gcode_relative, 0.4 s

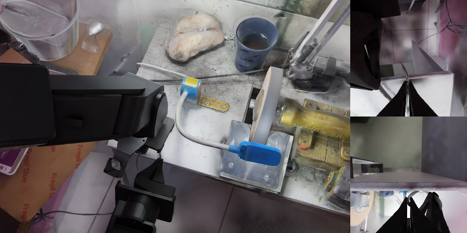R 511 10 17, 94 4 -33, -4 100 0, 3. L 532 52 17, -10 2 -99, 10 100 1, 3. Camera 275 -99 723, 43 14 -89, 31 -95 0

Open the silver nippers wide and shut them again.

T1 G91 G1 X-0.1 Y0.0 Z0.2 A0.0 B0.0 C0.0 S0.0
T2 G91 G1 X0.7 Y-0.2 Z-0.1 A0.0 B-0.2 C0.1 S0.0
